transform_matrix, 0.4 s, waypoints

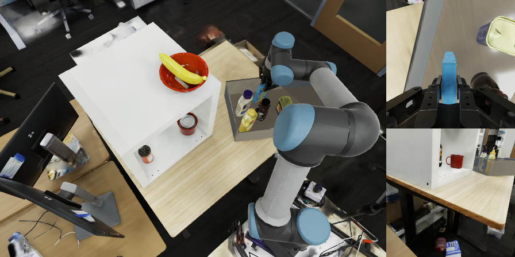R 519 -364 133, 0 -1 -100, -97 25 0, 20. Camera 191 358 1106, 34 -29 -89, -64 -76 0
matrix: -0.255 -0.967 0.001 0.519 -0.967 0.255 -0.007 -0.364 0.007 -0.003 -1.000 0.133; gripper: 0.020

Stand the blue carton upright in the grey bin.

matrix: -0.255 -0.967 0.002 0.518 -0.967 0.255 -0.001 -0.364 0.000 -0.002 -1.000 0.128; gripper: 0.038
